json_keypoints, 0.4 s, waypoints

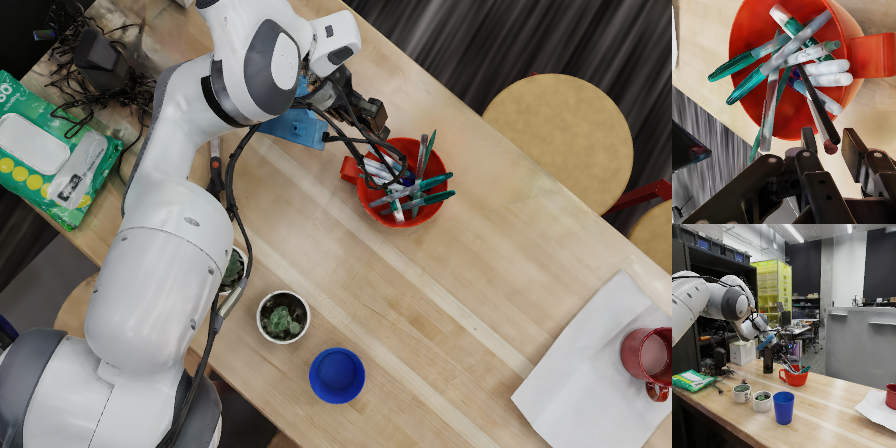R 738 74 104, 11 -65 -75, -15 74 -66, 26. Camera 498 -44 1159, 9 7 -99, 63 -78 0
{"arm": {"points": [724.6, 151.2, 194.2, 741.2, 56.5, 118.7, 734.3, 90.5, 88.6]}}

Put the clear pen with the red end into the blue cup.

{"arm": {"points": [723.3, 151.7, 196.7, 740.2, 56.5, 122.1, 733.2, 90.5, 91.4]}}
